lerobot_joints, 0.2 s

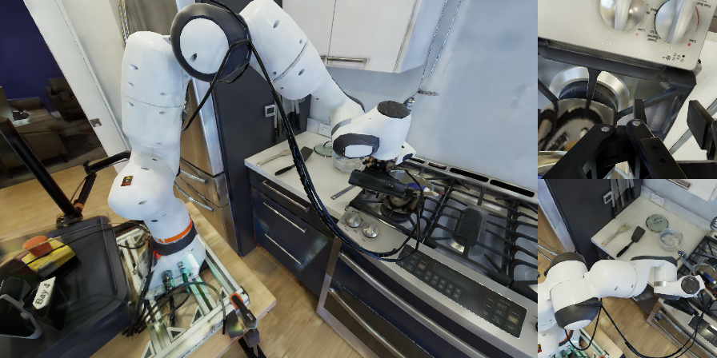R joints -30 21 1 -115 25 149 -67, 594 -306 165, 34 6 -94, -29 96 -4, 39. Camera -38 -511 634, 51 63 -58, 77 -64 -2
{"j1.pos": -30.4, "j2.pos": 20.9, "j3.pos": 1.0, "j4.pos": -114.5, "j5.pos": 25.4, "j6.pos": 148.5, "j7.pos": -67.0, "grip.pos": 45}

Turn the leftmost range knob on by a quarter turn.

{"j1.pos": -30.3, "j2.pos": 16.1, "j3.pos": 1.1, "j4.pos": -128.5, "j5.pos": 34.0, "j6.pos": 158.5, "j7.pos": -62.3, "grip.pos": 45}
